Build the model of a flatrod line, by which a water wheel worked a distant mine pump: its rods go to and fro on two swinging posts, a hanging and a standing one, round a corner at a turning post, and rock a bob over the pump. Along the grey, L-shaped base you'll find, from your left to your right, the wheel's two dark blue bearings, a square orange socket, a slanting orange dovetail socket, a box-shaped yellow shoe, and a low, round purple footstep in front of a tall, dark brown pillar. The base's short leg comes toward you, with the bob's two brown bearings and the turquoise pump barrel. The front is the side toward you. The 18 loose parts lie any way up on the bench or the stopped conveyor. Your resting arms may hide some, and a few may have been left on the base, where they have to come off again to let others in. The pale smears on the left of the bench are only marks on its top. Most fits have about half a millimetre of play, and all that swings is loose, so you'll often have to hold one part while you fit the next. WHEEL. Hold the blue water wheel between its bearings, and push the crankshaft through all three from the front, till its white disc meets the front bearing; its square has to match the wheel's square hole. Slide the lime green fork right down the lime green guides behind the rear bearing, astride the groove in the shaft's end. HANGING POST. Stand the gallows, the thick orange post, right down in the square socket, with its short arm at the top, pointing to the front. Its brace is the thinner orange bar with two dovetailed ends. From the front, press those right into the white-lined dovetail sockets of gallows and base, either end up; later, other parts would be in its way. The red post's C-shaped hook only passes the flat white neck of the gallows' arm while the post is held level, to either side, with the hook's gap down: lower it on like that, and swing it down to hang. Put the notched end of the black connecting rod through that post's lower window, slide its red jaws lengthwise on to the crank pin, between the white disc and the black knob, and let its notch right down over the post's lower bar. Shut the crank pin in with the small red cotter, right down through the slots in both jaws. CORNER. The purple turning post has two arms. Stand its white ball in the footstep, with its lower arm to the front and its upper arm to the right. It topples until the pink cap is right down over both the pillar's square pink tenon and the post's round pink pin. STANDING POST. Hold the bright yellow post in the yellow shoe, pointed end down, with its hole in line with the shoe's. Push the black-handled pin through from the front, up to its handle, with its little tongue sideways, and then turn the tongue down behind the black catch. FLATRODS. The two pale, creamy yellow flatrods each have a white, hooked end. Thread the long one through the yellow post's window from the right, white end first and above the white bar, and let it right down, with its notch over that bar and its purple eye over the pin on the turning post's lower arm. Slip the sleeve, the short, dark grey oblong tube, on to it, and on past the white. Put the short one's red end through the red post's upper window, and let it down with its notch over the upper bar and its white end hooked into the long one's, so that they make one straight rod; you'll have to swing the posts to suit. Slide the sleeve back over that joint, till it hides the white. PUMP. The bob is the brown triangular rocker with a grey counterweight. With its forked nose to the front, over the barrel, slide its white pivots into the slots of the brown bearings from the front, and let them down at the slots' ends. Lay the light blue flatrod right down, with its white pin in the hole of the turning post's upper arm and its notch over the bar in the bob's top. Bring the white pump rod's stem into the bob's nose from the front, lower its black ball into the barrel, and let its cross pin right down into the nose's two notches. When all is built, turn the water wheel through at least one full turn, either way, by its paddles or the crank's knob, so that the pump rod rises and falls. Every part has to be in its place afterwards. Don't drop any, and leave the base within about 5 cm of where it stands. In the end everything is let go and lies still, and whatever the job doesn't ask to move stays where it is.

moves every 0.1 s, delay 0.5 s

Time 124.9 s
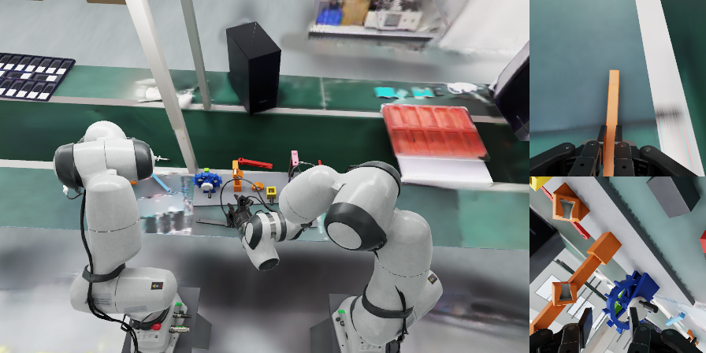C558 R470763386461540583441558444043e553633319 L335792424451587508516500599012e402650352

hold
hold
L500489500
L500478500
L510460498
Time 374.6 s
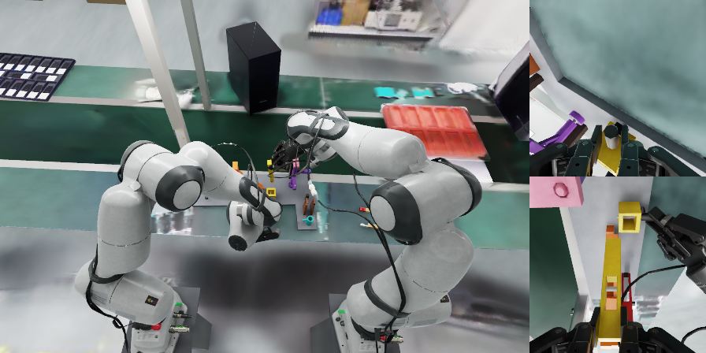C558 R507738411439579497505500400023e579624316 L512786395535560572414552499024e440641339

L499500498500498501476
L500499499500499501476
L501500499500500500476
L500501499500500500485
L500501499500500500485
L500501499500500500485
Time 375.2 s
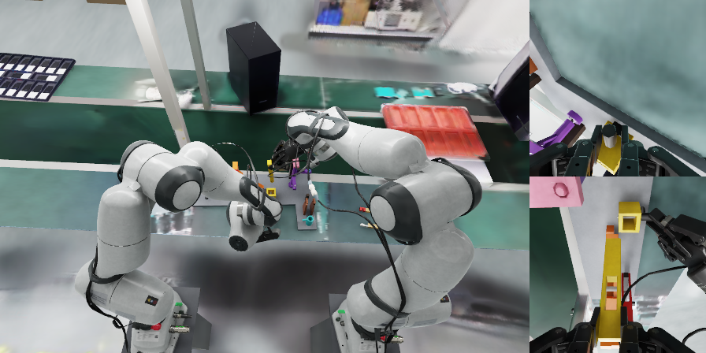C558 R507738411439579497505500400023e579624316 L511786395534561572414551497024e440640338

hold
hold
hold
hold
hold
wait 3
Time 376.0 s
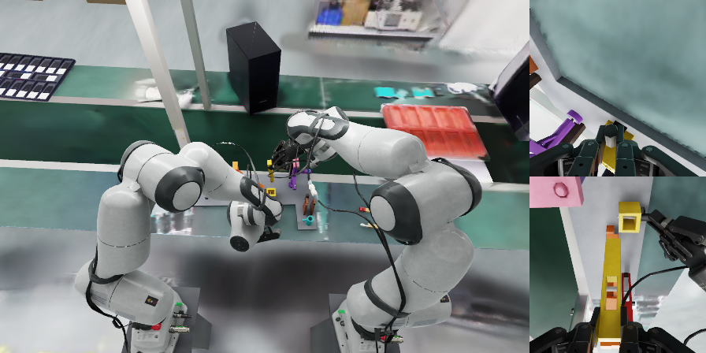C558 R507738411439579497505500400023e579624316 L511785394533561572414550497015e440640338

L500501499500500499490
L500501499500500497490
L500501498500500496490
L500501498500500495490
L499501498500501495490
L499501498500501494490
L499500499500501494490
L499500499500501494490
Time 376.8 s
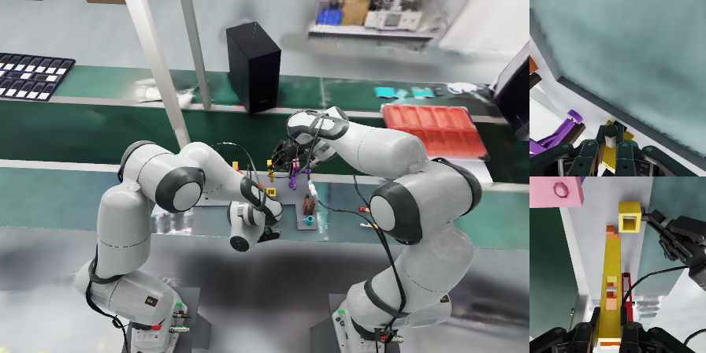C558 R507738411439579497505500400023e579624316 L511785394533561572414551497015e441640338

L499500500500501495490
L499500500500501495490
L499500500500501496490
L499500499500501497490
L499500498
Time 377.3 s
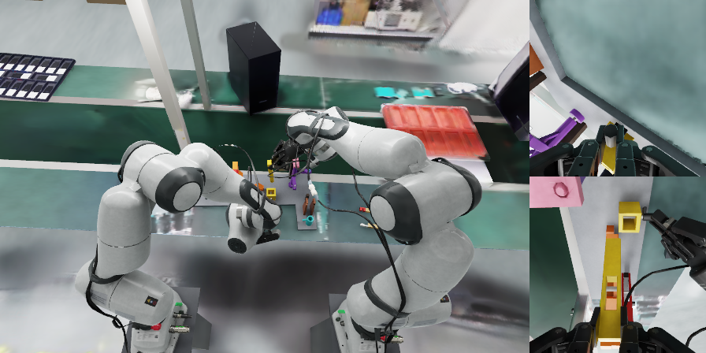C558 R507738411439579497505500400023e579624316 L511785393536559572417555496015e441640338

L499500497
L499500497
L499500497
L499500498
hold
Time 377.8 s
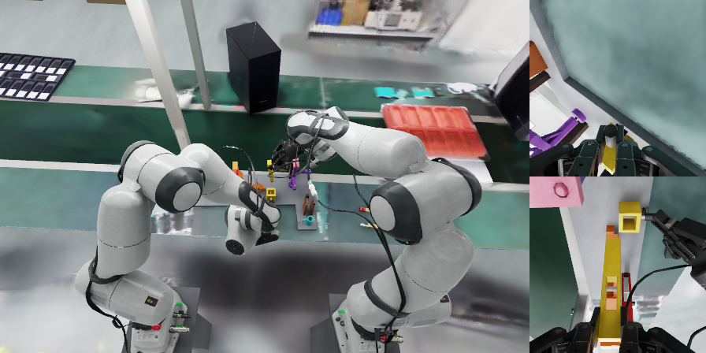C558 R507738411439579497505500400023e579624316 L511785392538558572418558496015e441640338

hold
hold
hold
L499500502
L499500503
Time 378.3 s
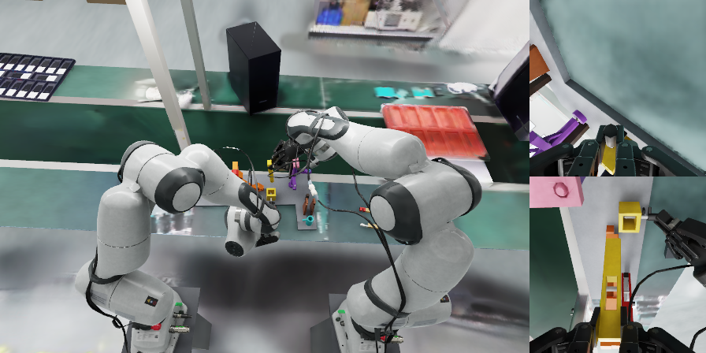C558 R507738411439579497505500400023e579624316 L511785391538558572419558496015e441640337

L499501504
L499501504
L499501504
L500501504
L500501504
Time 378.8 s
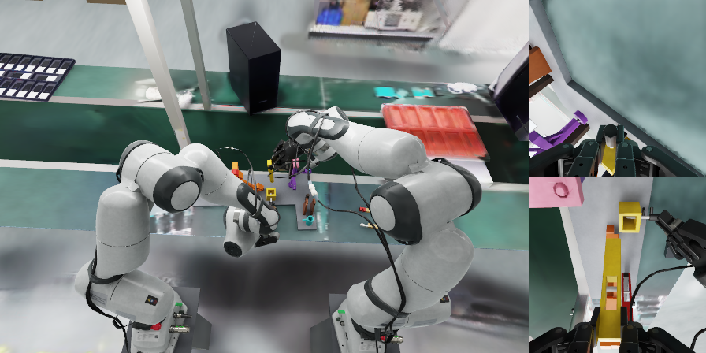C558 R507738411439579497505500400023e579624316 L511785390539558572419559497015e440640338

L500501504
R500505494 L500501500
R500511488500501501490 L500501496
R500518481 L500501492500500501490
R502524475501502500490 L500501488
R503527480 L500501484500500502490
R504527485502502498490 L500501482
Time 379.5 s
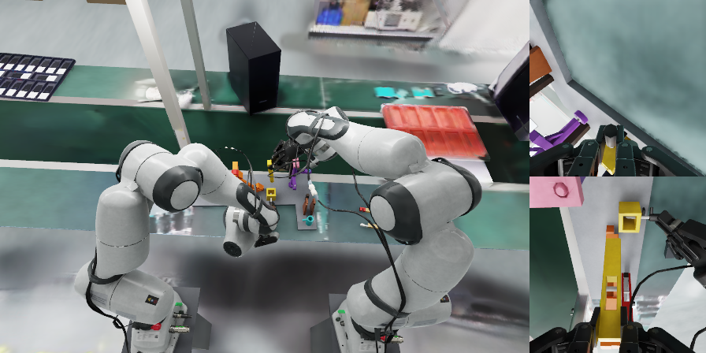C558 R507738411439579497504500400023e579624316 L511785390540557572420559497015e439640338

R504522491 L500501484
R503518496 L500501487
R503513498 L500501490
R502508498 L500501491
R502505498 L500501492
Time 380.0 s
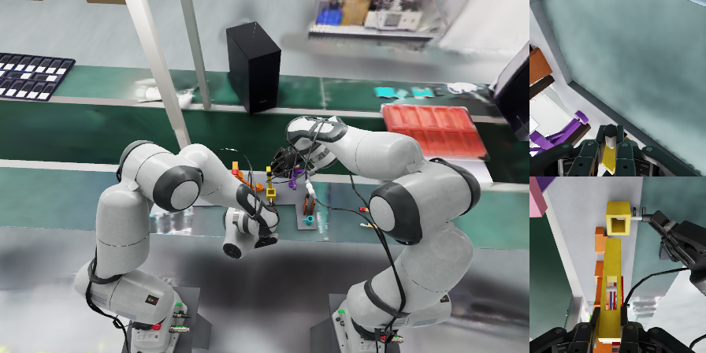C558 R506744406437577497504499400023e578624316 L511785389540557572420559498015e440640338

R501502498 L500501493
R502502498 L499501494
R502502498 L499501495
R502502497 L499501497
R503501497
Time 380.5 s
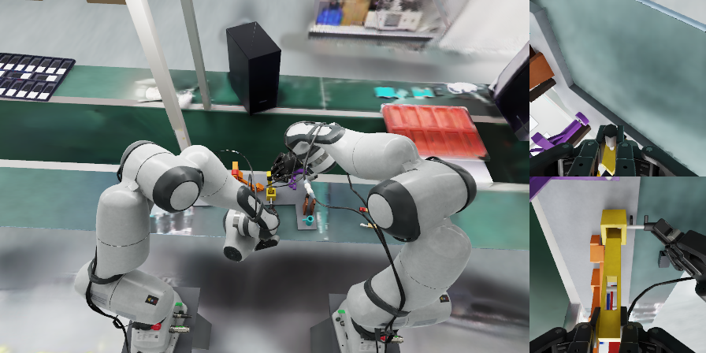C558 R506749405437578497503499400023e578625318 L512786387539557573420560497015e440640338

R503500498
R503498499
R502497499
R502497499
R501497499
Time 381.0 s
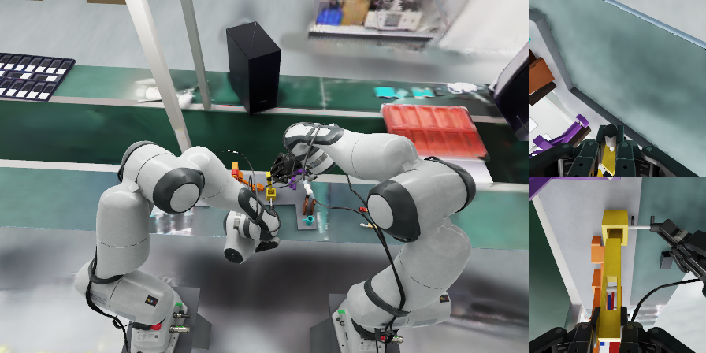C558 R506749405438578499503500400023e578625318 L512786385539557572419558497015e441639337

R500497498
R500498498
R500498498
R500498499
hold
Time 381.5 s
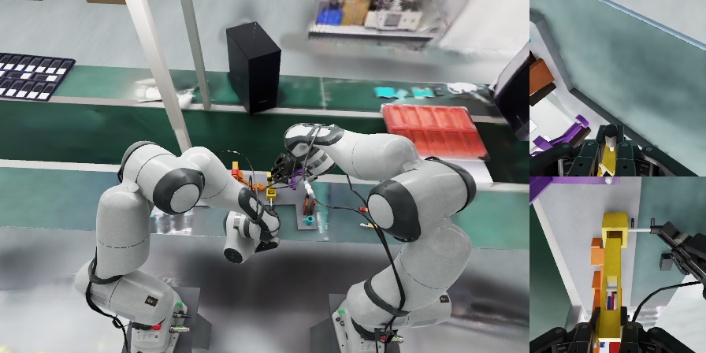C558 R507750405438578499502500400023e578625318 L511786385539557572419558497015e441639337

hold
hold
hold
hold
R500502499
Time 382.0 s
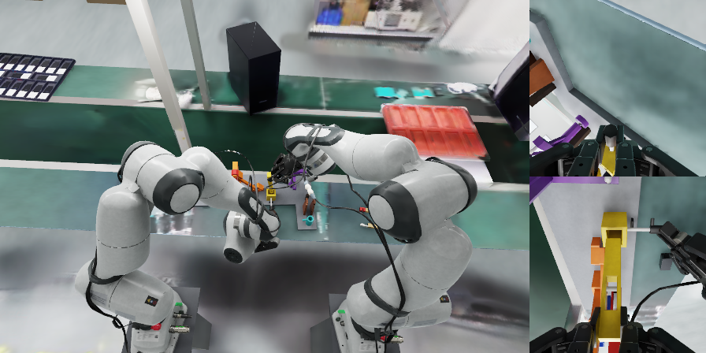C558 R507749405438578499502501400023e578625318 L511786385539558572419558497015e441639336

R500503498
R499503499
R499502499
R499502500
hold
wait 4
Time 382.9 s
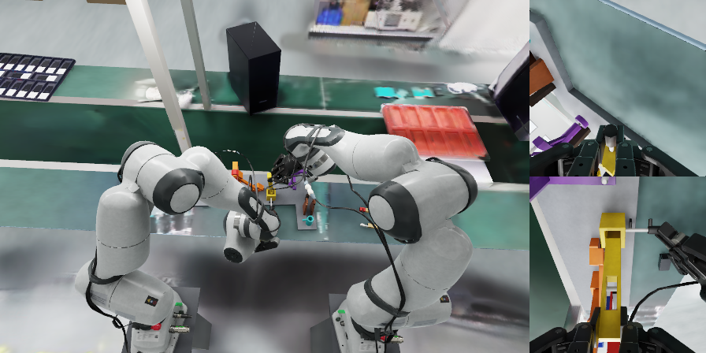C558 R507750404438578499502500400023e578625317 L511786385539558572419558497015e441639336

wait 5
R500501502
R500501503
R500501503
R500501503
R500501503
R500501503
R500501503
R500501503
R500501503
R500500503
R500500503
R500499502
hold
hold
hold
hold
R500500498
R500500498
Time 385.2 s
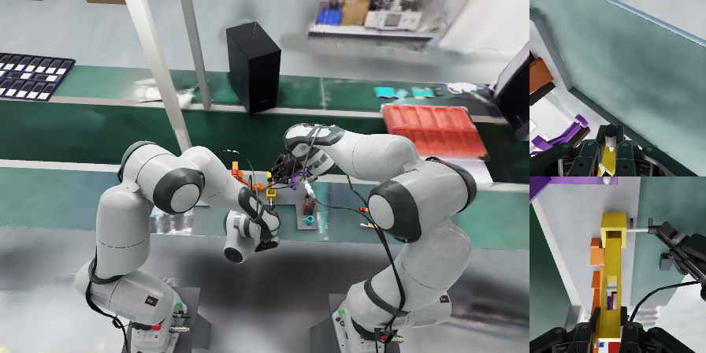C558 R507750405438578499502501400023e578625318 L511786386538558572419558497015e441639337

R500500498
R500500498
R500500498
R500500497
R500500498
R500500498
R500500498
R500500498
R500500498
R500500498
R500500498
R500500498
R500500498
R501500497
R501500498
R501500498
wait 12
R501500500
R500501501
R500502501
R500503502
R500504502
R500504503
R500504503
R500505503
R500506504
R500506504
R499507504
R499508504
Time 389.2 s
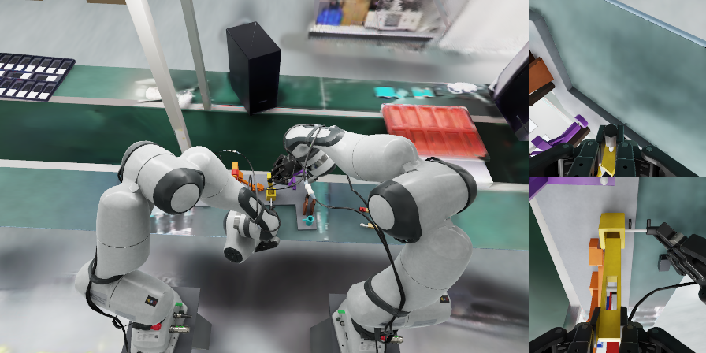C558 R507750404438578499503500400023e578625318 L511786386539558572419558497015e441639337

R499509504
R499510504
R499509504
R499508505
R499508505
R499508505
R499508505
R499508505
R499508505
R499508505
R499508505
R499508505
R499508505
R499508505
R499508505
R499505504
R499501502
R500498501
R500494500
R500494500
R500494500
R500494500
R500494500
R500495502
R499495503
R499496504
R498497505
R498497505
R498497505
R498497504
R498497504
R498497503
R498499502
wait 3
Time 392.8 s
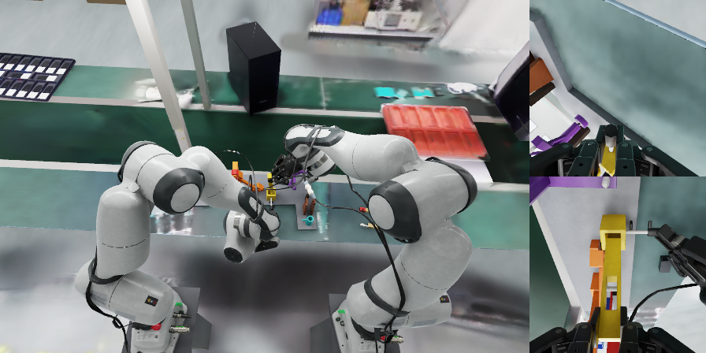C558 R507750404438579499503501400023e578625318 L511786386539558572419558497015e441639337

hold
hold
hold
hold
hold
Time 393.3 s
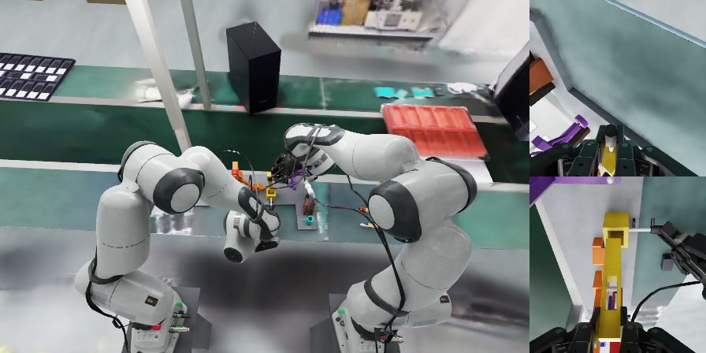C558 R507750405438578500502501400023e578625318 L511786386539558572419558497015e441639337

hold
R500500499
R499500499
hold
hold
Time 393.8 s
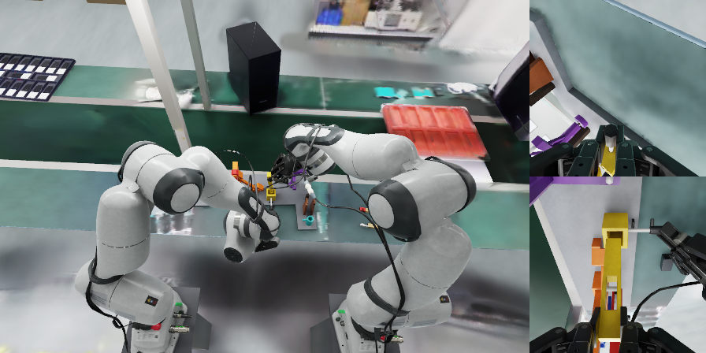C558 R507750405438578499502501400023e578625318 L511786386539558572419558497015e441639337

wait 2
R500501499
R500503499
R500504499
R500505500
R501505500
R501506500
R501506501
R501506501
R501506501
R501506501
R501506501
R501506501
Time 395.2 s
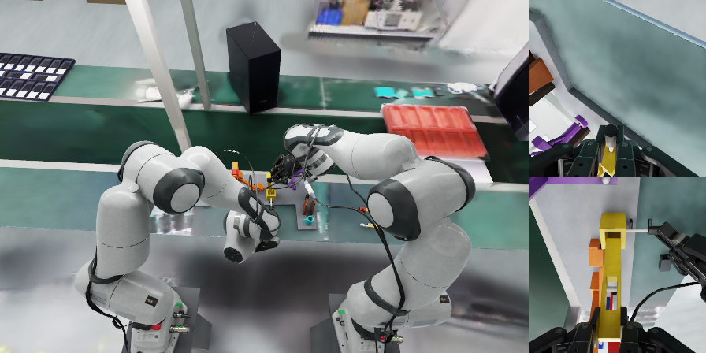C558 R507751405438578498502500400023e578625319 L511786386539558572419558497015e441639337

R501506501
R500505501
R500502501
R499499501
R498496501
R498496501
R499496501
R499496501
R500496501
R500497501
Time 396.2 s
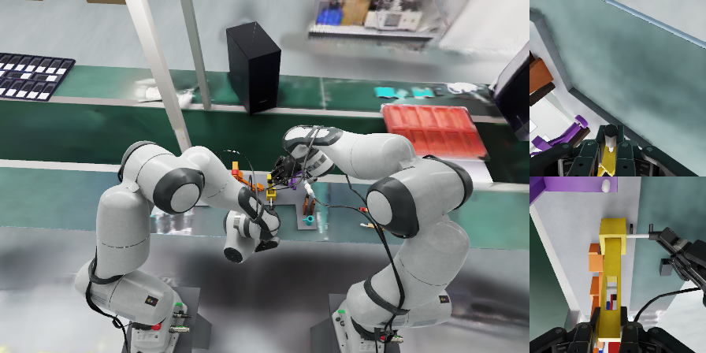C558 R507753405438579498502500400023e578626320 L511786386539558572419558497015e441639337

R501497501
R501497500
R501501500
R501505500
R501512500
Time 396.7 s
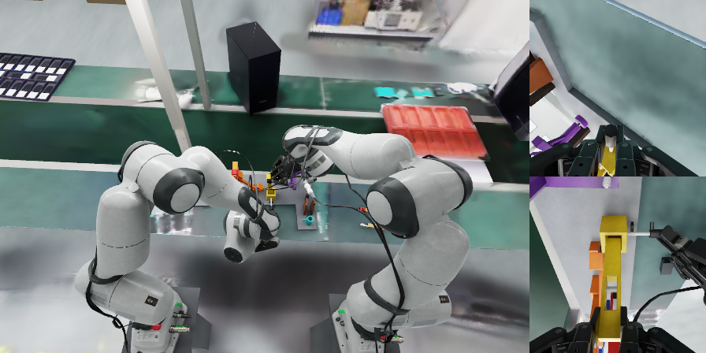C558 R506753405438578498503500400023e578626320 L511786386539558572419558497015e441639337

R501518500
R502521500
R502524500
R502520500
R501515500
R500510500
R499507500
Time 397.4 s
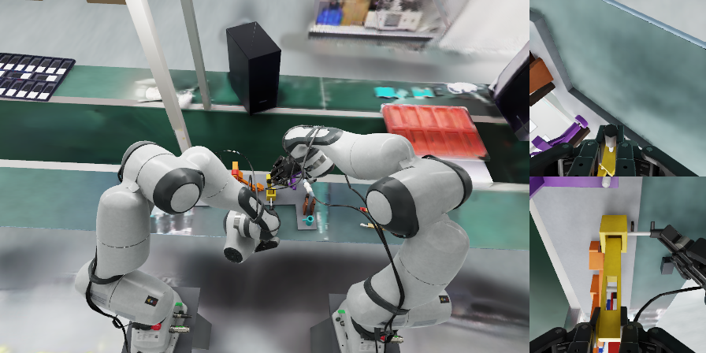C558 R506754405437578499502501400023e578626321 L511786386539558572419558497015e441639337

R499505500
R499504500
R499503500
hold
hold
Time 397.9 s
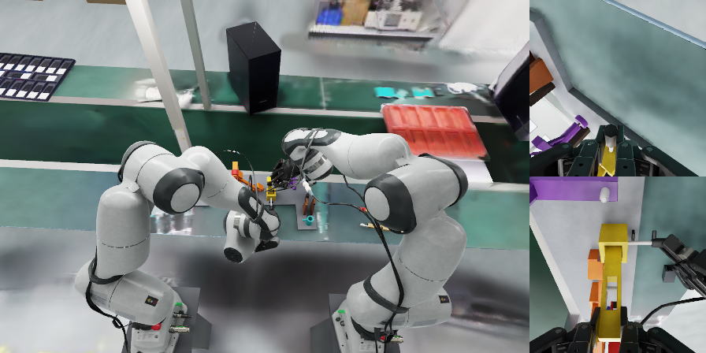C558 R507758405438578499502501400023e578628323 L511786386539558572419558497015e441639337

hold
hold
hold
R500499500
R501499500
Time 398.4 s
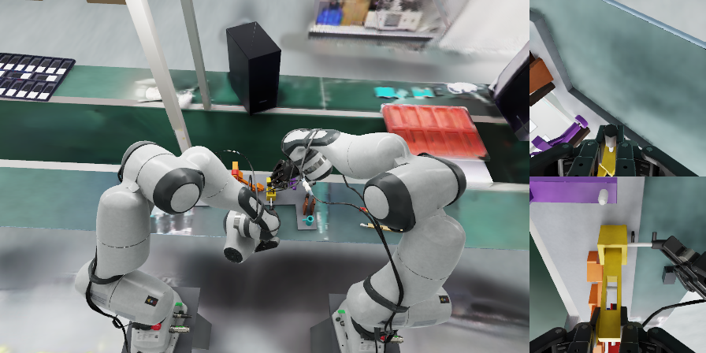C558 R507760405438578499502501400023e578629324 L511786386539558572419558497015e441639337

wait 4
L500499501
L500499502
L500499503
L500500504501499500490
L500500505
L500500506
L500500507
L500500508
L500500508
L500500508
L500500508
L500500508
L500500508
L500500508
L500500507
L500500506
L500500504
L500500504
L500500504
L500500504
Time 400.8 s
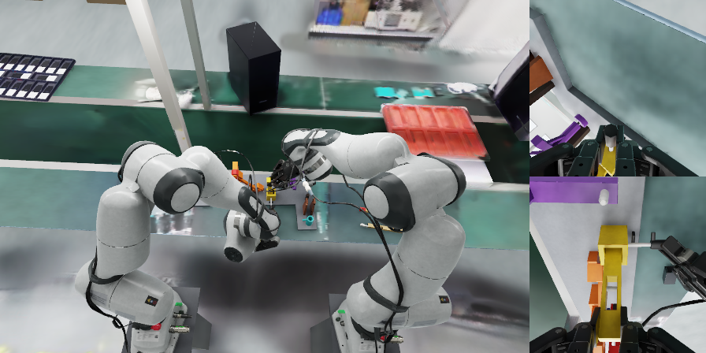C558 R507760405438578499502501400023e578629324 L511786386538557572419558497015e441639337

L500500504
L500500503
L500500502
L500500502
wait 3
L500500495
L500500494
L500500494
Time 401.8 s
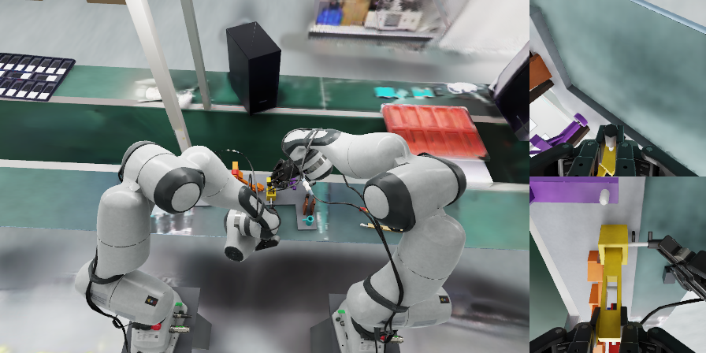C558 R507759405438578499502500400023e578629324 L511786388538557573419558497015e441640337

L500500496
L500500498
L500500500
L500500502
R500500499500499499522 L500500504
R500500499500499499522 L500500506
R500500500500500499522 L500500507
R500500500500500499515 L500500508
L500500508
L500500508500500500490
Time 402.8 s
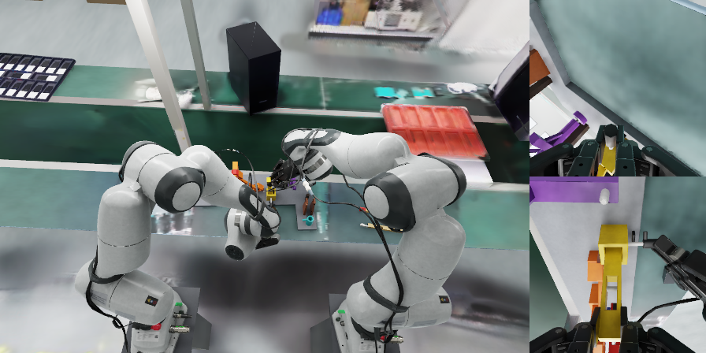C558 R507759405438578499502501400023e578629324 L511786389538557573419558497015e441640338

L500500508
L500500508
L499500507
L499500507
R503497501 L499500507e503499498
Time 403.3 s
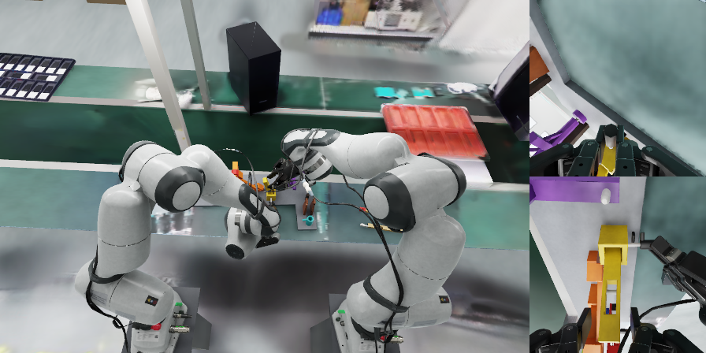C558 R507759404438579498504501400045e578629324 L511786390537557574419558497015e441640338

R505494501 L499500507e503499498
R509488500 L499500507
R512484499 L499500506500500500490
R516480497 L499500506
R518477495 L499500507
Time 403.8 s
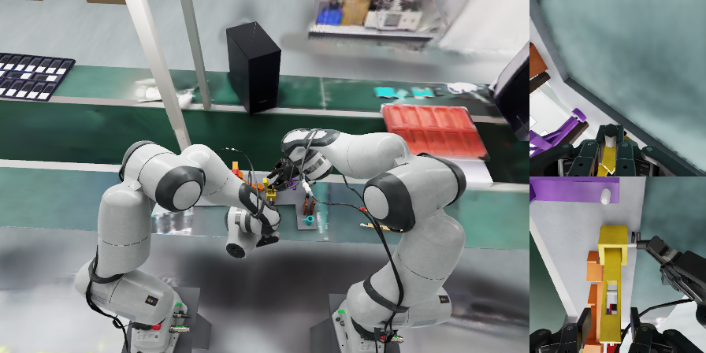C558 R507759404438579499504501400045e578628324 L511786392537556574419558496015e441641339

R515483494 L499500508
R510490494 L499500509499501499490
R505497494 L499500508
R503501494 L499500508
R502502495 L499500508
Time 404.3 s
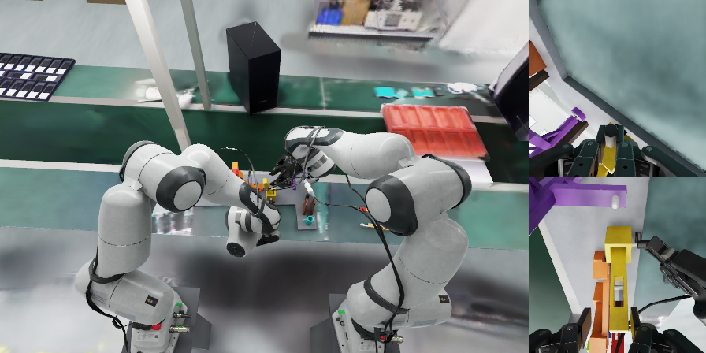C558 R509756406439579500503502400045e578627322 L511786392537556574419558496015e441641338

R501501496 L499500508
R501500497 L499500508
L499500508
L499500508
L499500508
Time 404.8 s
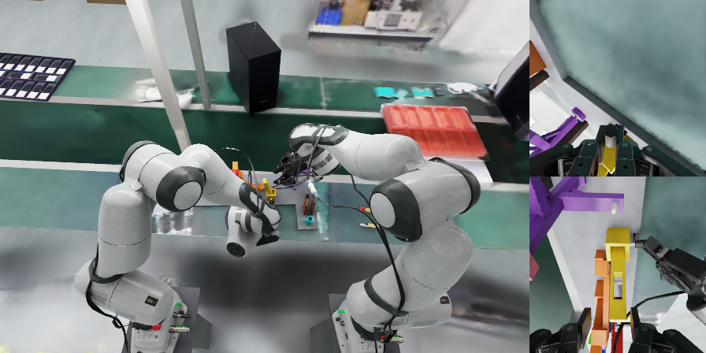C558 R513751406439579500503502400045e580625318 L511786393537556574419558496015e441641338

L499500508
L499500508
L499500508
L499500508
L499500508
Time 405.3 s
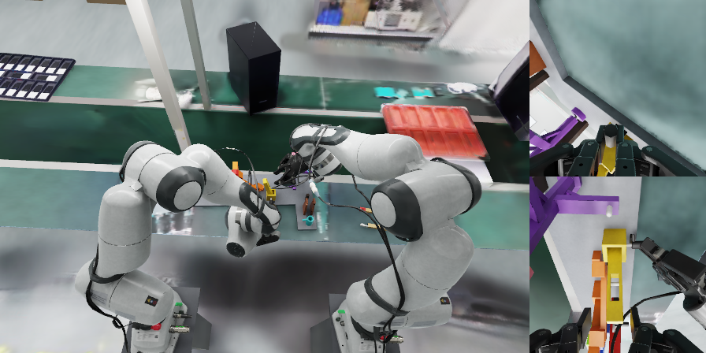C558 R513752405439579499503501400045e580625318 L511786393537556574419558496015e441641338

L499499507498501499490
L499499506497501500490
L499499505496501500490
L499499504496501500490
L499499505496501499490
L499499505
L499499505
L499499505
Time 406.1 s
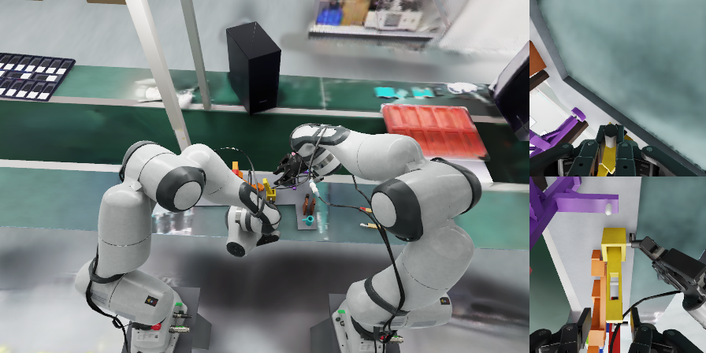C558 R513751405439579499503501400045e580625318 L511786393537557574418558496015e441641338

L499499506
L499499506499501499490
L499499506
L499499506
L499499506
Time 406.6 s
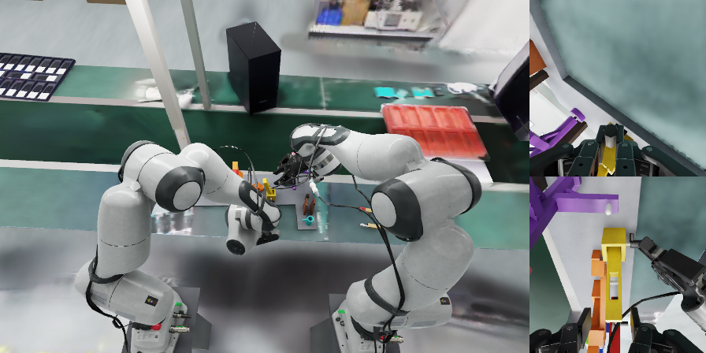C558 R513751405439579499503501400045e580625318 L511786393537558573418558495015e440640338

L499499506
L499499506
L499499506
L499499506
L499499506
L499499506
L499499506
L499499506
L499499506
L499499506
L499500507
L499500508
L499500509
L499500510500500499490
L499500510
L499500510
L499500510
L499500510
L499500510
L499500510
L499500510
L499500510
L499500510
L499500510
L499500509
L499500509
L499500509
L499500508
L499500507
L499500506
L499500505
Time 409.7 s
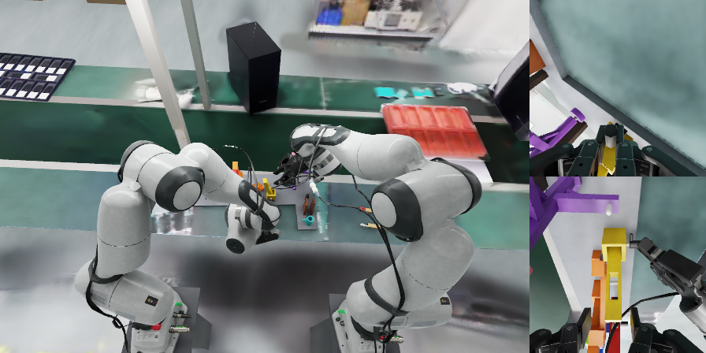C558 R513751405439579499503501400045e580625318 L511786393537558572418557496015e440640338

L499500505
L499500505
L499500505
L499500504
L499500504
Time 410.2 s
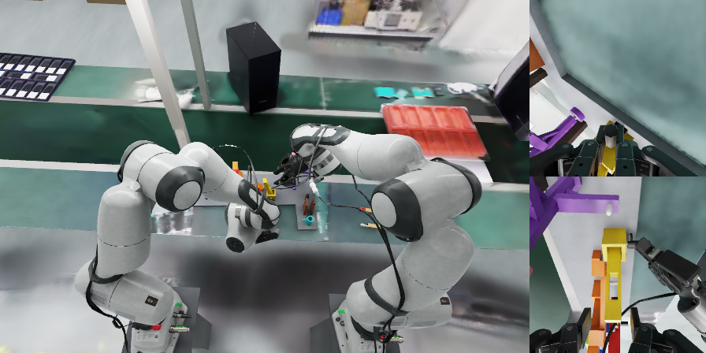C558 R513751405439579499503501400045e580625318 L511786395537558572418557496015e440640338

L499500504
L499500504
L499500503
L499500503
L499500502
L499500502
L499500502
L499500502
L499500502
L499500502
L499500502
L499500502
L499500502
R507496499503497499493 L499501501
R514492497506493497493 L499501500
R533487492514485493493 L499501500500500503490
R549482486519477489500 L499501500500500508490
R563481480523471486500 L499501500500500516490
R570482476524467485500 L499500500499500522490
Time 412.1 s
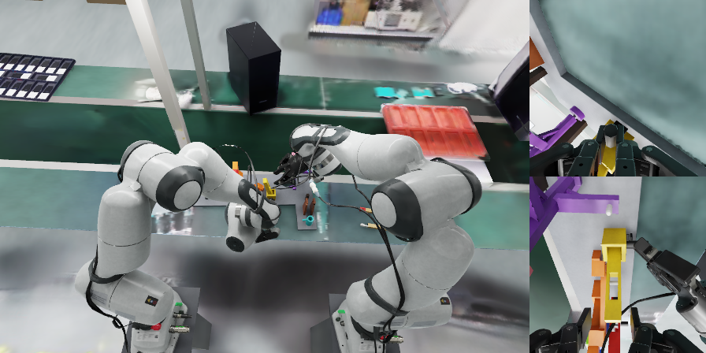C558 R513751405439579499503501400045e580624317 L511786395537558572418558496015e440641338

R572487472523464484500 L498500500499500526490
R572492470521463484500 L498500500499500527490
R571497470519461484500 L498500499499500527490
R570500470517460485500 L498500499499500527490
R569503472515459485500 L498500499499501527490
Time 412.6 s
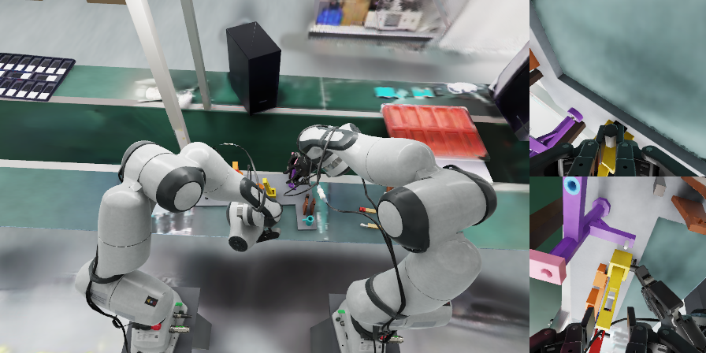C558 R524749404445584502524518405038e581621311 L511786395534560572416554496015e441640338

R569505473514459485500 L498500499499501527490
R569508473513458485500 L499500499500501527490
R569509474512458486500 L499500499501500527490
R569511476511457486500 L499500499501500528490
R569513477510457486500 L499500499501500528490
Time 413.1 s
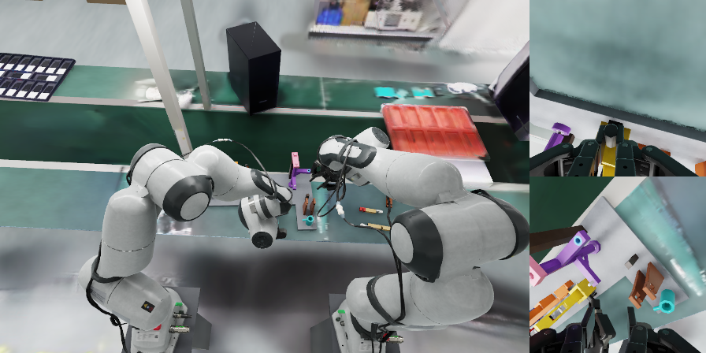C558 R555747395463593507574533441038e583616295 L511786395510569571402519495015e447640334

R568515478508456487500 L499500499501500528490
R568517479507456487500 L499500499500500528490
R567519480505455488500 L499500499500500524490
R567522480504455489500 L499500499500499520490
R566527481503455490500 L499500499500499513490
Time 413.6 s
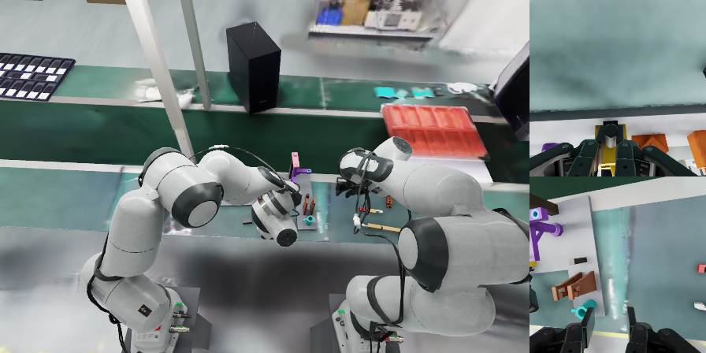C558 R582751386477597506597524496038e585615288 L511786395487570570401486495015e453643332

R567533483502454490500 L499500499500500509490
R566540484500454491500 L499500499499500505490
R565545485498454492500 L499499499499500504490
R560548487497457493500 L499499499499500504490
R556549490497460493500 L499499499499500504490
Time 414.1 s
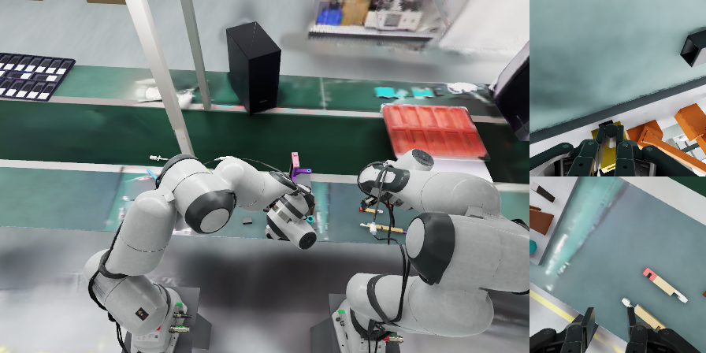C558 R607757377488599505584507553038e589615288 L510786395468564570409459496015e459648332

R544542496497469495500 L499499499499500504490
R534535501497477497500 L500499499499499503490
R522524505498486498500 L500499499499499503490
R514514507498492498500 L500499499499499503490
R509508508499496499500 L499500499499500503490
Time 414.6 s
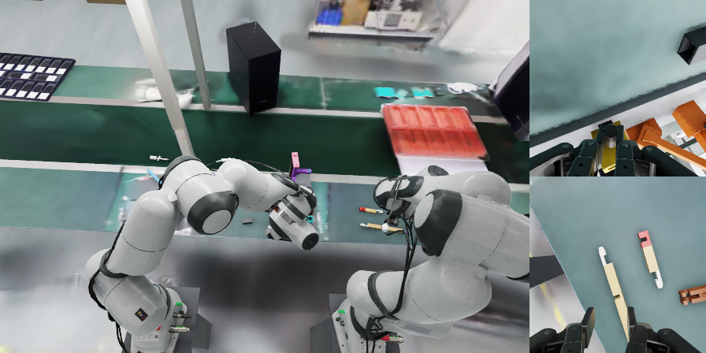C558 R630769369497600503541499591038e596617297 L510786395466563570410457496015e461649332

R507505507 L499500499500500503490
R507505506 L499499499500500503490
R506505506 L499499499500500503490
R506506505 L499499499500500503490
R504506503 L499499499500500503490
